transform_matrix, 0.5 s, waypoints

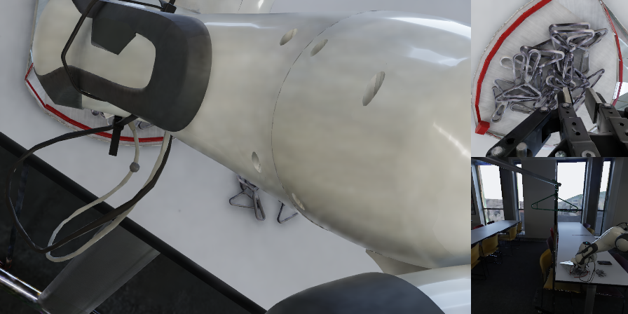R 759 -104 53, 34 -8 -94, 87 40 28, 22. Camera 302 210 696, 38 -52 -76, -22 -85 47
matrix: -0.349 0.873 0.341 0.759 0.914 0.398 -0.082 -0.104 -0.208 0.283 -0.937 0.053; gripper: 0.022

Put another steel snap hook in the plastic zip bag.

matrix: -0.490 0.826 0.280 0.719 0.851 0.523 -0.053 -0.135 -0.190 0.212 -0.959 0.093; gripper: 0.032
